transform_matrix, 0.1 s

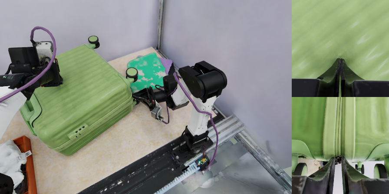R 328 -181 123, 28 96 -7, 4 6 100, 12. L 465 95 270, 75 -34 -57, -41 -91 -1, 0. Camera -114 3 753, 52 -29 -80, -49 -87 0
right matrix: -0.958 0.043 0.284 0.328 0.286 0.056 0.957 -0.181 0.026 0.998 -0.066 0.123; gripper: 0.012
left matrix: 0.510 -0.415 0.753 0.465 -0.244 -0.910 -0.336 0.095 0.825 -0.012 -0.565 0.270; gripper: 0.000

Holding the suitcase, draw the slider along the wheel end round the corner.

right matrix: -0.962 0.032 0.270 0.326 0.271 0.052 0.961 -0.181 0.017 0.998 -0.059 0.123; gripper: 0.005
left matrix: 0.565 -0.421 0.710 0.454 -0.268 -0.907 -0.325 0.095 0.780 -0.007 -0.625 0.255
